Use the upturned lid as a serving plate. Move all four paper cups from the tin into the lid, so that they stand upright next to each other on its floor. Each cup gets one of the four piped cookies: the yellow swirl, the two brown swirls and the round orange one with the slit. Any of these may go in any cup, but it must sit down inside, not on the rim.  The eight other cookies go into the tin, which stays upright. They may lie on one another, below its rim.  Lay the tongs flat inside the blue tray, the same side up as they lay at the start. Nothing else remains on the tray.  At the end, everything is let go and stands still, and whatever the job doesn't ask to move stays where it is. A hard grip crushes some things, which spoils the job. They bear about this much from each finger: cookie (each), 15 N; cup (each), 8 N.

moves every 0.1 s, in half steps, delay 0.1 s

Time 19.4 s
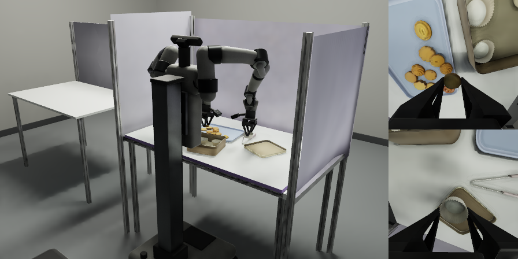C521 R581688726493598482536519591055e580571677 L520689766501600498432499427036e446602775

R532520495 L468500441501512502500
R529524495 L477500442502510499500
R523526494 L479500442503510500500
R515530493 L489502438503510500500e522504503
R508532497 L493504434501512502500
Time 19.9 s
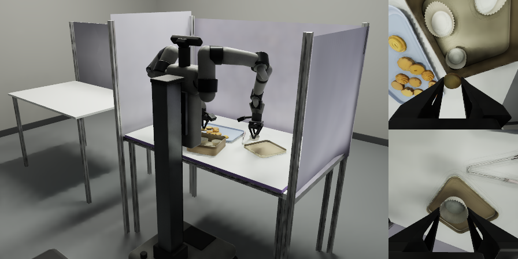C521 R590692726493598482537519591055e582575677 L513690750500600499426499433036e444602774

R500532497 L503500436502512499500
R496532498 L503502436502510499500
R494530499 L506508434502510499500
R496526501 L505514429498510501500
R496524501 L506520444500510500500
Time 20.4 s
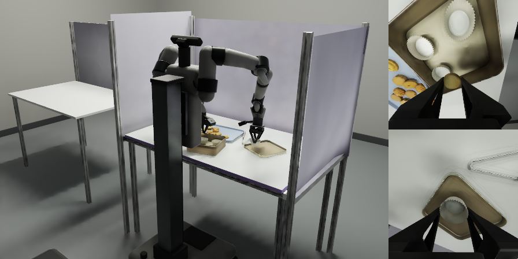C521 R591699725493598481537521591055e582580679 L513691734500600499420499439036e453608774

R497522500 L507524461500508500500
R496518501 L501538482e525522493
R496514501 L496542495e516516495
R497512502 L494540499
R497510502 L496524498
